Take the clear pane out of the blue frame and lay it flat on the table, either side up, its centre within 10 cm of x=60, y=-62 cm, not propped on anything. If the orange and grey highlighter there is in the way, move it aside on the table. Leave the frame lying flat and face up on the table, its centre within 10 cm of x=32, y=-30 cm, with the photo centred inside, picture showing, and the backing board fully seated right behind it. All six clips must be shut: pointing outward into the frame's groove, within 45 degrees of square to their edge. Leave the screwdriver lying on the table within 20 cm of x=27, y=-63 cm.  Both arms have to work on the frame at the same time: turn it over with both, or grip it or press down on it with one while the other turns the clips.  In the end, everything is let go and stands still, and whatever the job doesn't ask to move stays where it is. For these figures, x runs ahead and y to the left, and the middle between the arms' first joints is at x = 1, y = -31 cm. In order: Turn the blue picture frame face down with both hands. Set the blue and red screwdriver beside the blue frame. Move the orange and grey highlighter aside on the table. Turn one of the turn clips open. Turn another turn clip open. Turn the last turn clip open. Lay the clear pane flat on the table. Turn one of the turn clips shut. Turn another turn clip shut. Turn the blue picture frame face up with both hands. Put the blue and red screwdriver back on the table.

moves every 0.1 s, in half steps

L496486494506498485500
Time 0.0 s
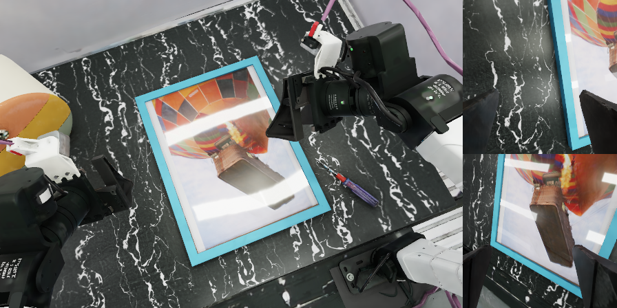C573 R523638306431568525570552549087 L442650280506571570594473520086

L492474486509496469500
R507500522506514496500 L492460480515494454493
R514500544509528493500 L489446477520494446493
R486512537516534487493 L500438478524496447491
R455522524520534482493 L506438483524500447495
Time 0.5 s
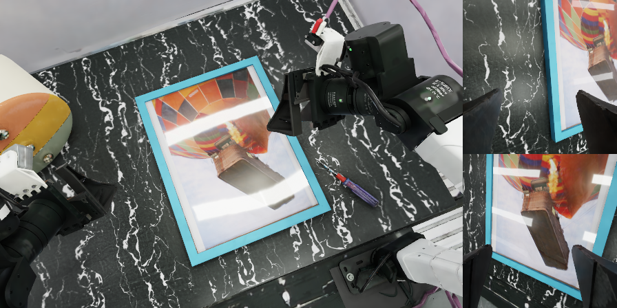C573 R525639309437570532576548544086 L437646276514565574585454525079

R437526508520528482494 L513446488523502455500
R431526502518526481493 L511446489522504457500
R438528507517526483493 L509446488522502459500
R437532504515524482495 L504442489522502459500
R429530497518520481493 L502440488524502460493
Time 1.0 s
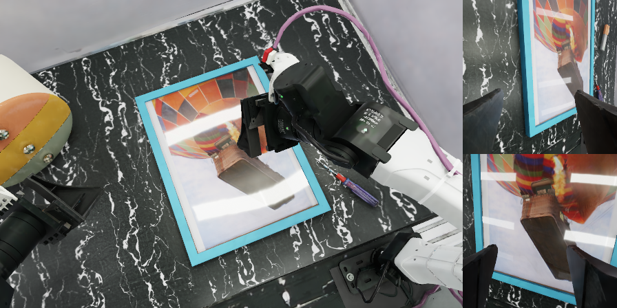C573 R510648303452577541585531542074 L436640274526553581568431523075

R427526496518520481493 L503440486524502460493
R426516498519520484495 L504442484523502462494
R423506499521520484493 L502438484523502462495
R426508498522520482493 L500436483524502460500
R433510496520518482495 L500438483523502462500
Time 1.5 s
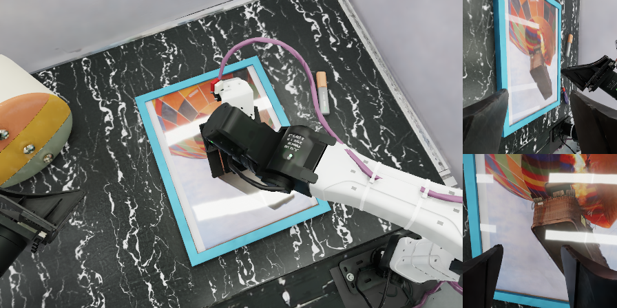C573 R495657297465581548590516540062 L434633272532539586550416520065

R434514493517516483493 L500438483525502462500
R434512493516516485493 L500436483524504464500
R428510492518514487495 L498432482524504464500
R446502497516512491500 L499440485521504474500
R446506497514510492500 L500440483521504472492
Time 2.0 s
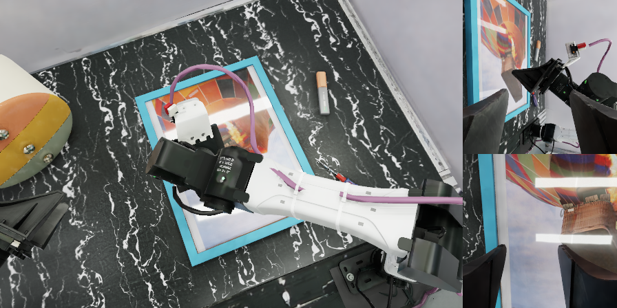C573 R481663293474581553592504539056 L431626270535525590531406514064

R445508499513510494500 L501438479521504472492
R426512498514508497500 L496432477523504468494
R427524490511506498494 L493430474525502469500
R440528488511504500494 L493432474524502470500
R453522495510506502495 L495440473522502474500
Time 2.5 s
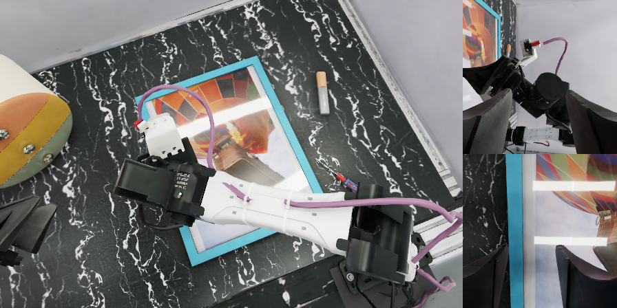C573 R469671289476580555592500539051 L428618268534509593511401506058

R463508503509506504500 L500446477518504481500
R466502506509506505500 L500466478514502486493
R473500505509504504500 L500480478510502491493
R477502504507504503500 L499496480505500493495
R477502504507504503500 L498498482
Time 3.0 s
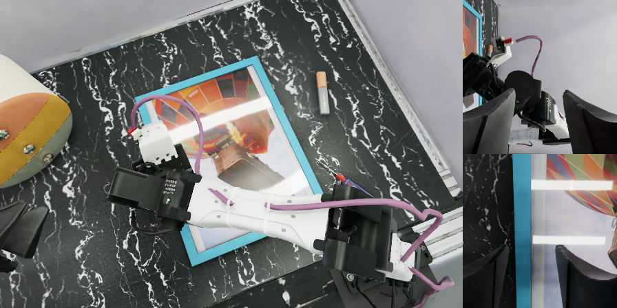C573 R466675288478580555592499539051 L427616266533502594500400502051

R477500504507504503500 L500498483503500497500
R479498505509504504500 L500500483
R480498503509502504500 L499502485503500497500
R482498504509502504500 L499502485
R481494506509504504500 L500498487
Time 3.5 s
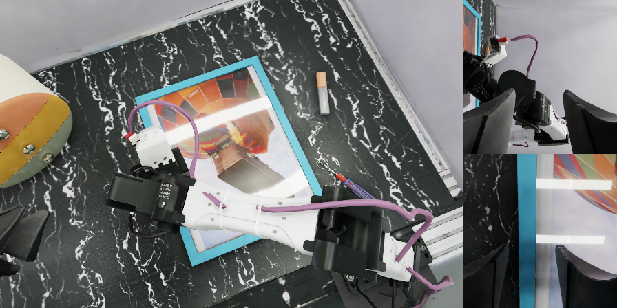C573 R465678287479581555592498539051 L426617265532501595497400502051

R484490509509504504500 L502494488
R486486510509504504500 L502492490
R486482510509504505500 L502492490
R486482510509504505500 L502494490
R486482510509504505500 L504494491
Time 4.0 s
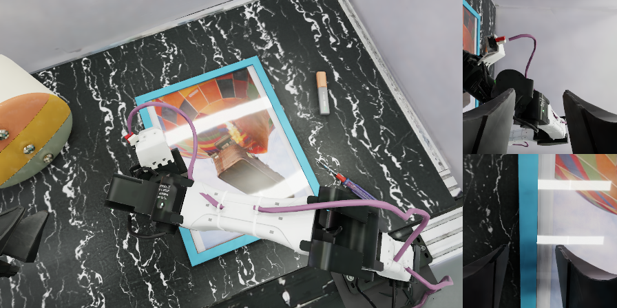C573 R464678288479580556592497539051 L426617264532500595496400502051

R488484508507504505500 L503494493
R493492506 L505496493
R497498503 L501498496
hold
hold
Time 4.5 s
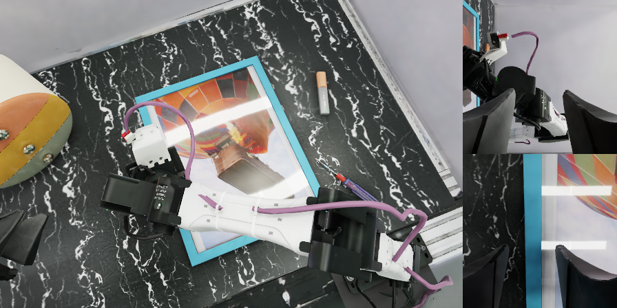C573 R462677289478578559593498537051 L427616263533499594498400500051

hold
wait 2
R496506499499498502495
R491510501500498504495
R492518499
R494528500
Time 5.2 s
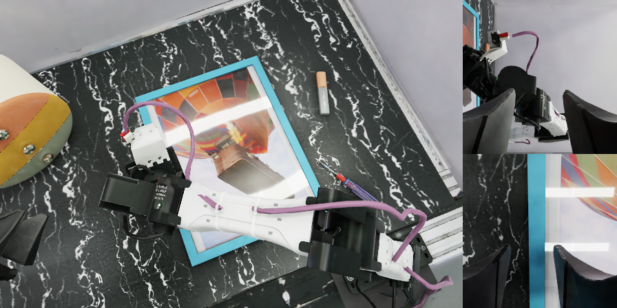C573 R461677289477577559593499537046 L427616263533499594498400500051

R501530498
R508536496
R510538495498498493500
R510536495498498493500
R510536495498498493500
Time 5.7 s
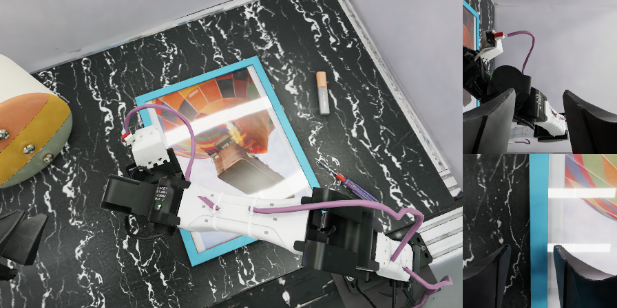C573 R460679289476577559593500537046 L427616263533499594498400500051

R512536496498498495500
R512532496
R514530497498500495500
R512526496
R510522497
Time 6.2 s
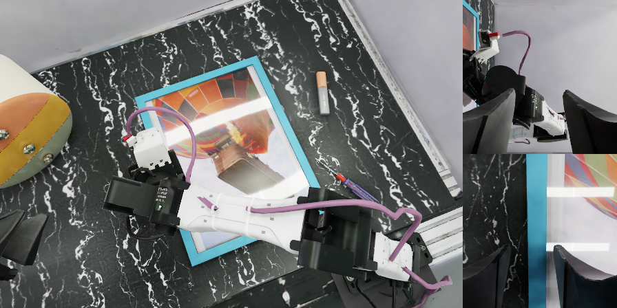C573 R461682289477577559593499537046 L427616263533499594498400500051

R510520497
R510518497
R510518497
R510518497
R508514496
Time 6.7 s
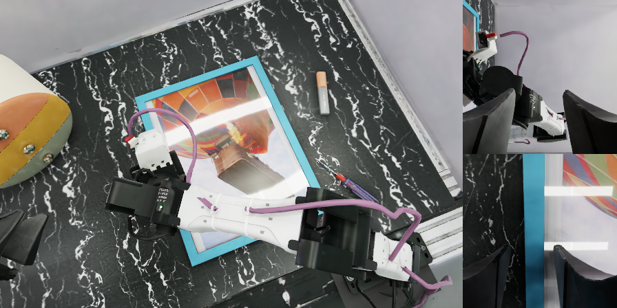C573 R462683289478578559593498537046 L427616263533499594498400500051

R503508497
R503508497
R503508497499498497489
R503506497499498497489
R503506497498498499476
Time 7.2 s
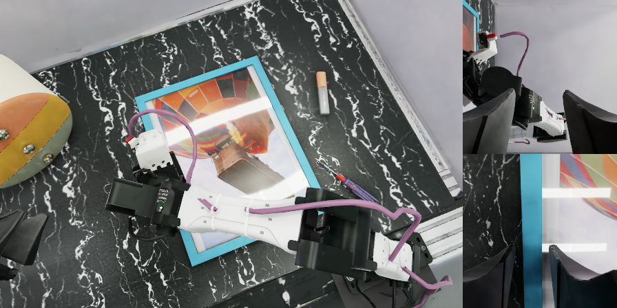C573 R462683289479577560593497537035 L427616263533499594498400500051

R500506494496498499483
R500506494494498500468
R501506492494498500478
R498508489491496501481
R493508485489496502481
R494486483485494511481
R494464483480494518490
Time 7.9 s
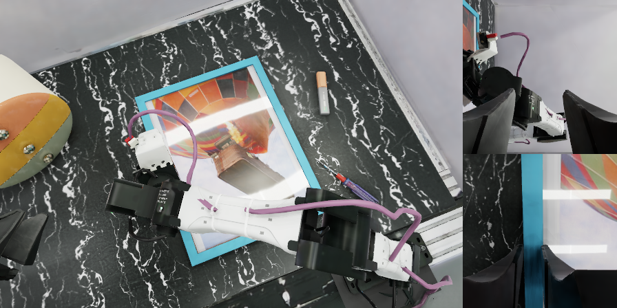C573 R462683289477576561593498537020 L427616263533499594498400500051

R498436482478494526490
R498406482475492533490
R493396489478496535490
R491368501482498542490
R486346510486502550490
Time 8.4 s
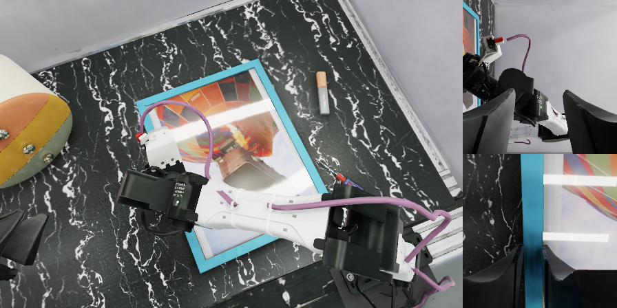C573 R465678286470582549591509540020 L427616263533500594498400500051

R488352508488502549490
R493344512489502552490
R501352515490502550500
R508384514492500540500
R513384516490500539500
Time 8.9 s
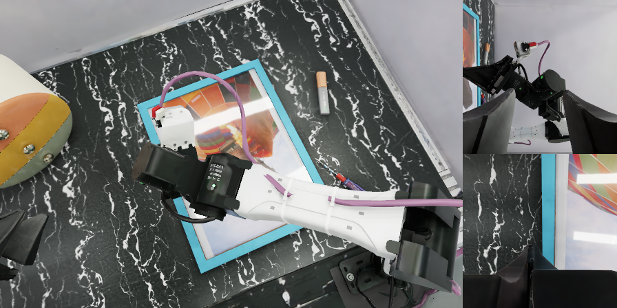C573 R467661286455578543588530537000 L427616263533500594498400500051

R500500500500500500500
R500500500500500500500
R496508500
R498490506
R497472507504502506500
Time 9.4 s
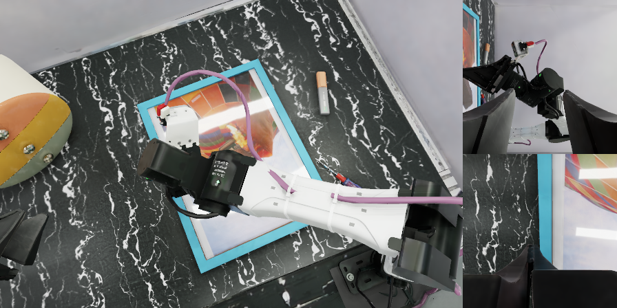C573 R468662287455579540588532536000 L427616263533500594498400500051

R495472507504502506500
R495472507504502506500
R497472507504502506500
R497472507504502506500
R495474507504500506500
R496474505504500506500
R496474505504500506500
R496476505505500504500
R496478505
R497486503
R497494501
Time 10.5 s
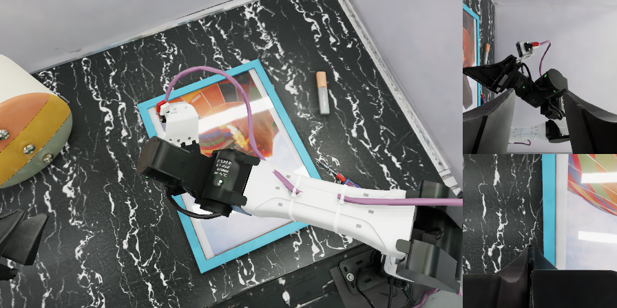C573 R468659287453578542587534536000 L427616263533500594498400500051

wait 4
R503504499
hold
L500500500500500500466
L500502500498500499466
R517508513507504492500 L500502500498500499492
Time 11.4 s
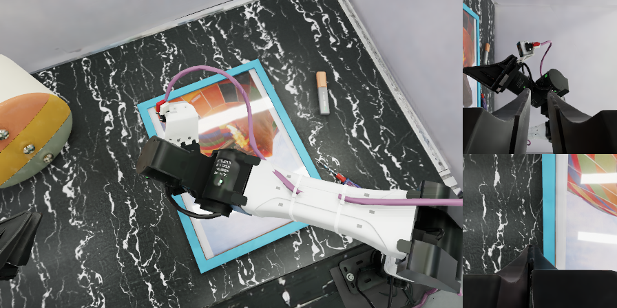C573 R468659287453577543587533536000 L427617263533500594497400501020

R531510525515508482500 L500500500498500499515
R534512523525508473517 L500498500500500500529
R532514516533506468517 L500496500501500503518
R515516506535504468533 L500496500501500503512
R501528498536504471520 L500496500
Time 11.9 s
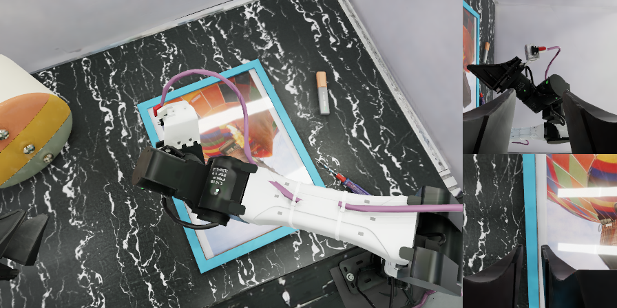C573 R472657290462575554591519537021 L427617263533500594496400502050

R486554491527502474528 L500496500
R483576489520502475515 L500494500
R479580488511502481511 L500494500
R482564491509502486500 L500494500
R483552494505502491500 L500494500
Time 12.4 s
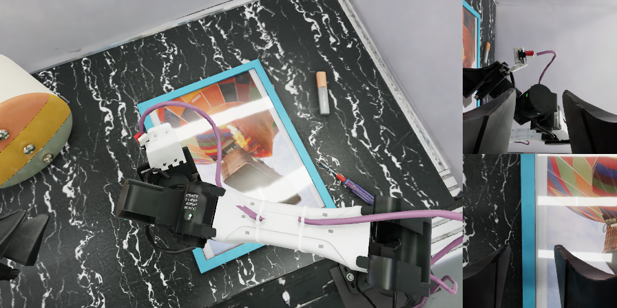C573 R469666286470573562592504540048 L427617263533501594496400502050

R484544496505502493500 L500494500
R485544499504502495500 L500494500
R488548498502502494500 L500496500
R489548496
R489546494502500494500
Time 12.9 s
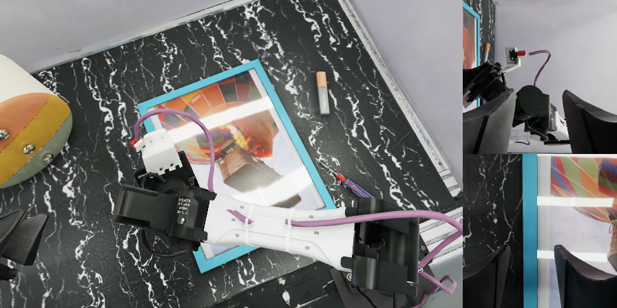C573 R467670285472573563591500541048 L426617263533500594497400501050

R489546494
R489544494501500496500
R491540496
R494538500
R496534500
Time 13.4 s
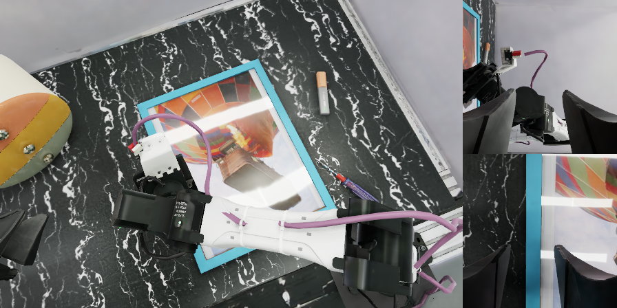C573 R466672284472573563591500541048 L426617263533500594497400501050

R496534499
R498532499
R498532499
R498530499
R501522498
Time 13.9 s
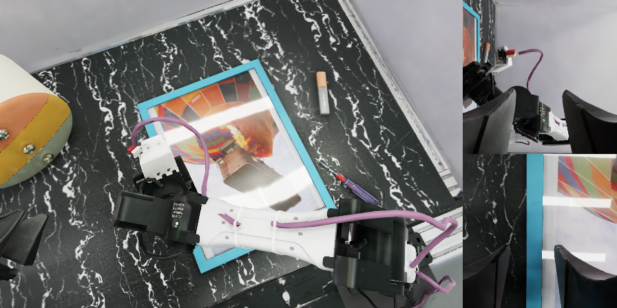C573 R465675284473573563591498541048 L426617263533500594497400501050

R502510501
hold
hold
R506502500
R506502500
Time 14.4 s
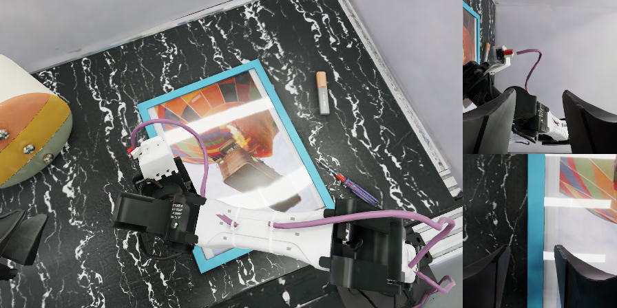C573 R465675285473572563591498541048 L426617263533500594497400501050

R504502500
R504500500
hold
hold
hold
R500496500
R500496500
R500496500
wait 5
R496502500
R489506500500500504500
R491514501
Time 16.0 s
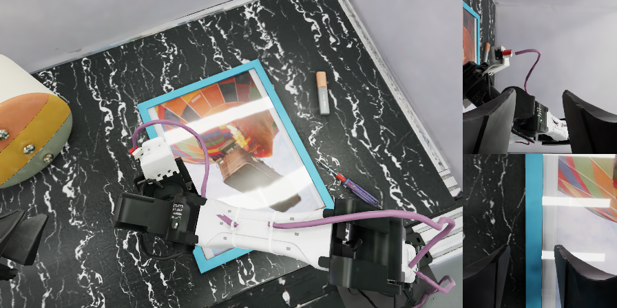C573 R466676284473573563591498541048 L426617263533500594497400501050

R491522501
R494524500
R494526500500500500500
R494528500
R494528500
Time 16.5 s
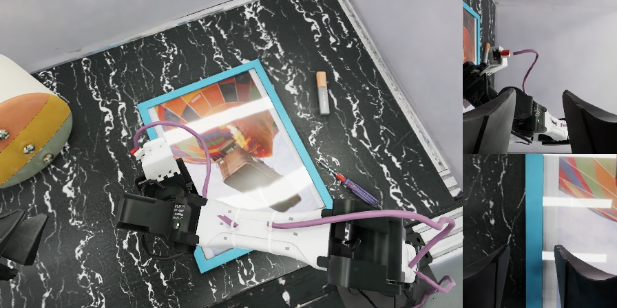C573 R465677284472572563591499541048 L427617263533500594497400501050

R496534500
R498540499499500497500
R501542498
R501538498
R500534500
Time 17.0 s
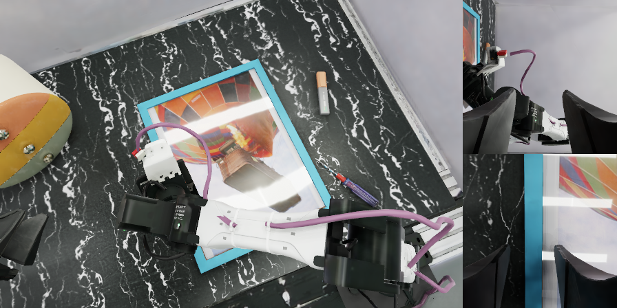C573 R466679284473573563591499541048 L427617263533500594497400501050

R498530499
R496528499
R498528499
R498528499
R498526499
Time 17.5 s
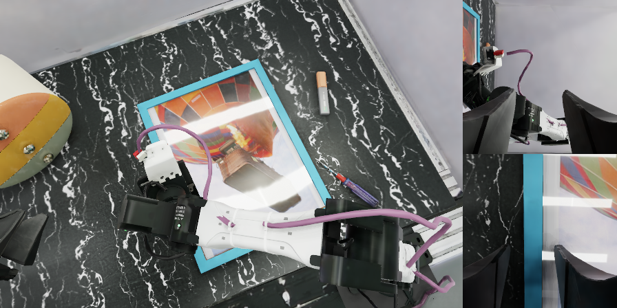C573 R466682284473573563591499541048 L427617263533500594497400501050

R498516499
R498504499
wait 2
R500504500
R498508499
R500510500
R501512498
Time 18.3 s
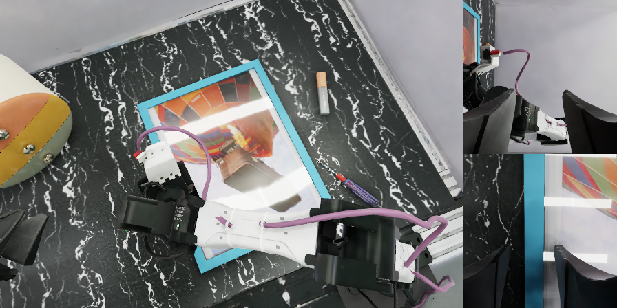C573 R465683285473572563591499541048 L427617263533500594497400501050

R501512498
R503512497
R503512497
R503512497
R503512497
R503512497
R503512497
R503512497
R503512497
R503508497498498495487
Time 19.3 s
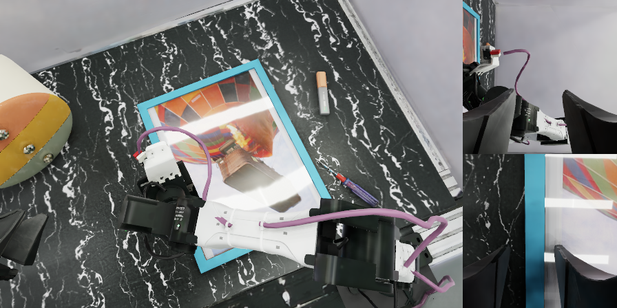C573 R465683285472572564591499540047 L427617263533500594497400501050

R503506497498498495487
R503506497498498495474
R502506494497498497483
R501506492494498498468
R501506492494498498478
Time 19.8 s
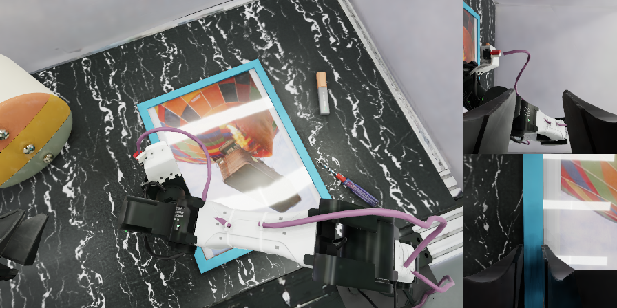C573 R465683285473571565592498540019 L427617263533500594497400501050

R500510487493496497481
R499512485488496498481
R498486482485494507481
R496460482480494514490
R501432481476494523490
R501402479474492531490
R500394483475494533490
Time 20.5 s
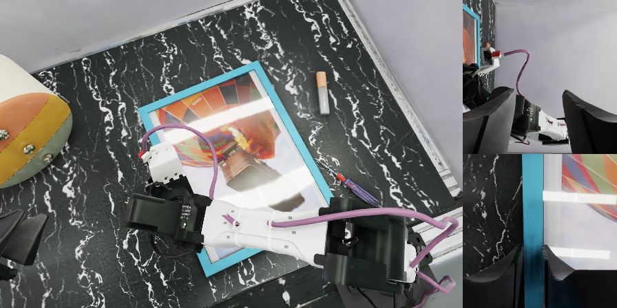C573 R467682283470576558590503543020 L427617263533500594497400501050

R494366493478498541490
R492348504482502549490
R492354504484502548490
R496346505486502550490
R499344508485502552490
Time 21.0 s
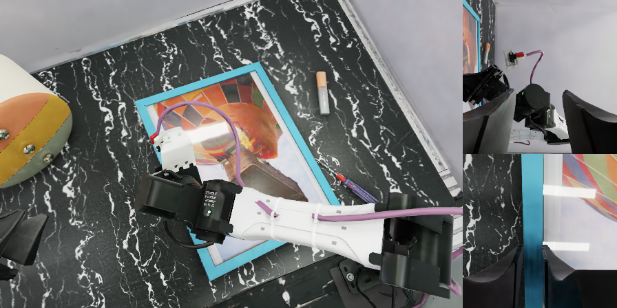C573 R470669282459577550589519542020 L427617263533500594497400501050

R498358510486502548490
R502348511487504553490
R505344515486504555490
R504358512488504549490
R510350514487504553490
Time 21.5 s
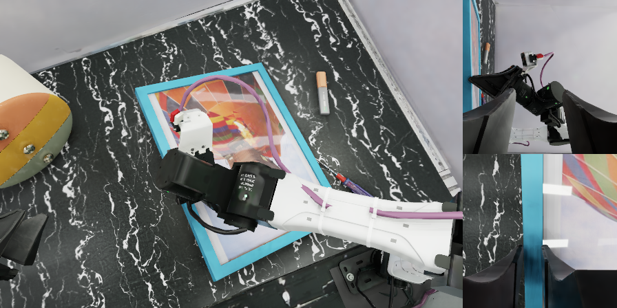C573 R474656284448574543585536539020 L427617263533500594497400501050

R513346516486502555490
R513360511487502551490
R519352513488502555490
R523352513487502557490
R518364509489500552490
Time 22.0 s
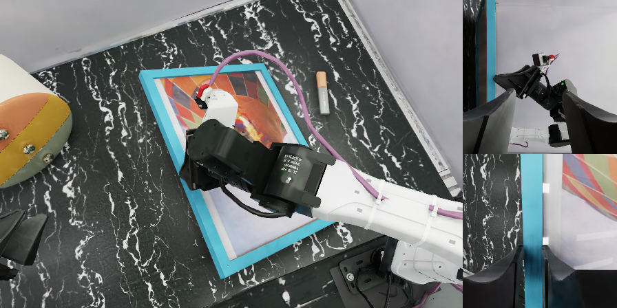C573 R479643287438568538578552534020 L427617263533500594497400501050

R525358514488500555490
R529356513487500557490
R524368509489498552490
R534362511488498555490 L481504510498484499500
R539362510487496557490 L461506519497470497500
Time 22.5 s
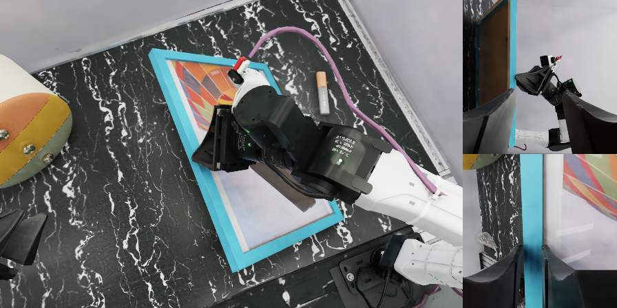C573 R486632291427560534568567528020 L426616264531500595497400501050

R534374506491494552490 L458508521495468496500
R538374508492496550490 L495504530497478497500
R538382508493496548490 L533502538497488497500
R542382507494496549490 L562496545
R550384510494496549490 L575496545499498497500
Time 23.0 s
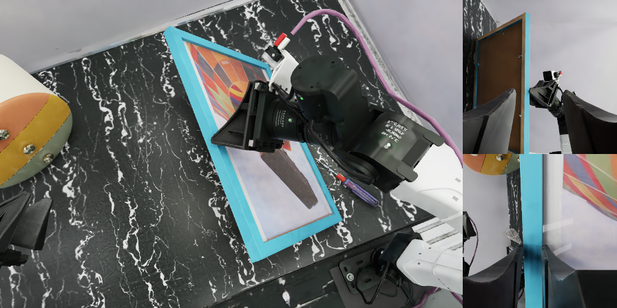C573 R494624295419551530558579522020 L428615269523500597499400500050

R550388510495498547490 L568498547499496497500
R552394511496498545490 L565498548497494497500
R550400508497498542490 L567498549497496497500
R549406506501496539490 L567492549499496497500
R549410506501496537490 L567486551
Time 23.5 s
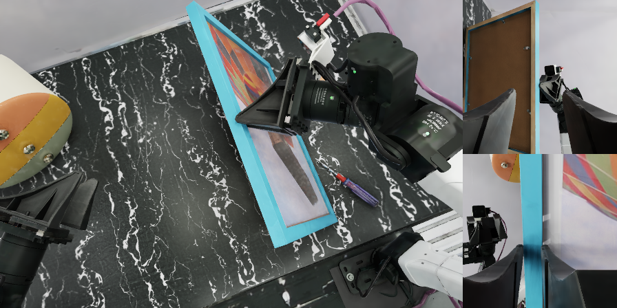C573 R505615301412538530543589514020 L447614277528500596499400500050

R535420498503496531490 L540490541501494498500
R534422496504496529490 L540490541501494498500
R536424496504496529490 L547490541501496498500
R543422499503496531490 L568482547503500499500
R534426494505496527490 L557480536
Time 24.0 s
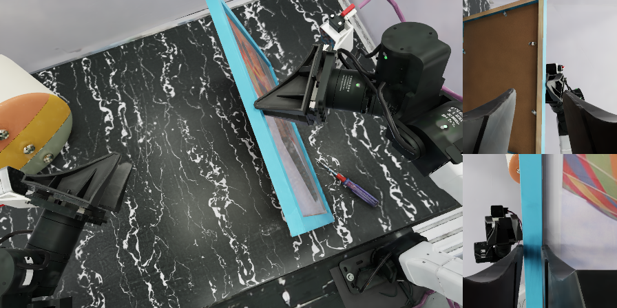C573 R510612305410531530535593510020 L458614283529502596499400502050

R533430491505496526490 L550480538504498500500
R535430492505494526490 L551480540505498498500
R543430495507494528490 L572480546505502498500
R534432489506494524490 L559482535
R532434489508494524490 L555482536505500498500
